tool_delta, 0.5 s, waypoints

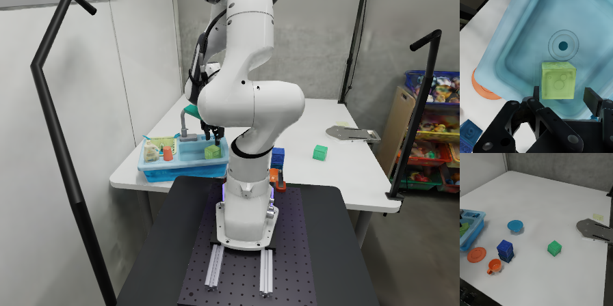R -77 598 1139, 0 100 -1, -66 1 75, 65. Camera 725, 0 50 87, 100 0 0

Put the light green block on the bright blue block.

R505505562501499498499
